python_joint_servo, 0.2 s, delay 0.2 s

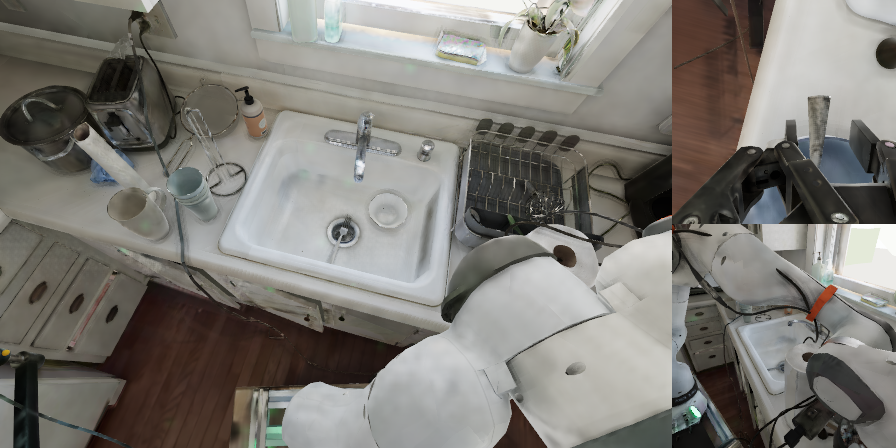R joints -38 25 -41 -100 19 105 7, 186 -552 118, -1 24 -97, 100 -2 -2, 40. Camera 103 36 809, 45 -3 -89, -4 -100 1
arm.servo_j([-0.655, 0.443, -0.712, -1.748, 0.340, 1.835, 0.130])
arm.gripper.move(0.040)

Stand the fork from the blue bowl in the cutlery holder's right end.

arm.servo_j([-0.662, 0.451, -0.689, -1.816, 0.359, 1.909, 0.088])
arm.gripper.move(0.041)
